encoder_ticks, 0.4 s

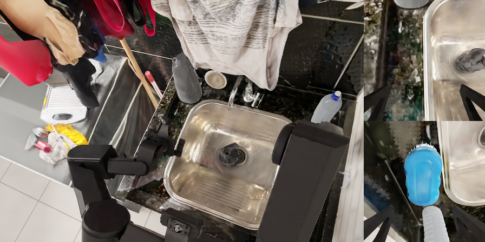R joints 53 178 11 -93 -8 -4 -27, 489 -275 100, 15 -4 -99, 22 98 -1, 84. L joints 43 -51 -67 134 33 72 -81, 375 228 66, 59 -1 -80, -2 -100 0, 99. Camera 90 -139 1029, 34 33 -88, 37 -91 -19
2650,4078,2176,992,1955,2007,1746,84,2541,1471,1287,3573,2427,2871,1129,99

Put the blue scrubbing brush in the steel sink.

2725,4062,2152,1019,1964,2028,1798,85,2541,1471,1287,3573,2427,2871,1129,99
